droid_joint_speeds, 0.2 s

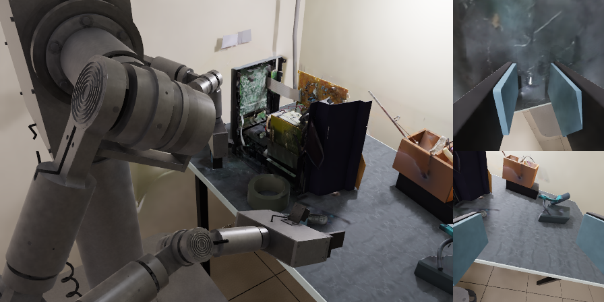R joints 59 -86 72 118 -47 -26 -152, 310 -406 212, 93 0 -38, 10 -96 26, 82. L joints -120 -103 159 -61 -22 85 -45, 397 123 33, 2 0 -100, -34 -94 -1, 27. Camera -144 -791 768, 45 71 -55, 84 -53 0

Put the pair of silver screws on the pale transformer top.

[0.00, 0.00, 0.00, 0.00, 0.00, 0.00, 0.00, 0.00, 0.07, 0.03, -0.02, 0.00, 0.01, -0.03, 0.16, 0.68]
